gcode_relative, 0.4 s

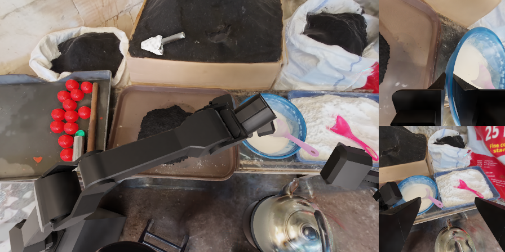R 353 -302 271, 75 3 -66, 3 -100 -1, 86. L 418 -97 93, 51 -25 -82, 34 -82 46, 5. Camera 176 -31 628, 36 11 -92, 29 -96 0

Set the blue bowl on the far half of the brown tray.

T2 G91 G1 X6.9 Y39.8 Z0.6 A0.0 B0.0 C0.0 S0.0
